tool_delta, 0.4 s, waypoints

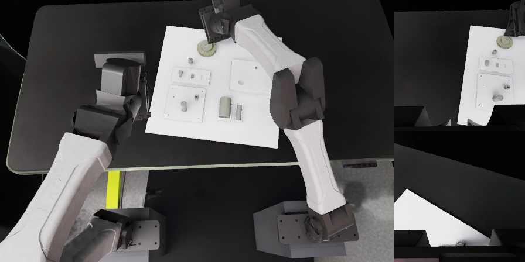R 49 757 598, -27 74 61, 92 1 40, 26. L -146 625 297, -3 71 70, 100 2 3, 25. Camera 786, 0 94 35, 100 0 0

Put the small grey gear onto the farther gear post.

R520502473500504501500 L500500500500500500501
